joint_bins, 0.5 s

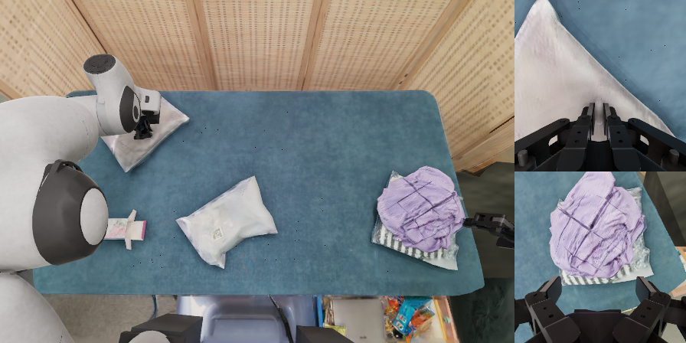R joints -8 -15 -33 -146 9 137 -70, 365 -521 230, 22 15 -97, -37 -90 -22, 85. L joints 6 39 6 -103 -3 143 50, 649 386 51, 2 4 -100, -99 -13 -3, 10. Camera 225 -13 873, 36 3 -93, 8 -100 0

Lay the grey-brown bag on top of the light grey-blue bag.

128 128 128 128 128 128 128 254 92 110 158 92 156 170 92 1
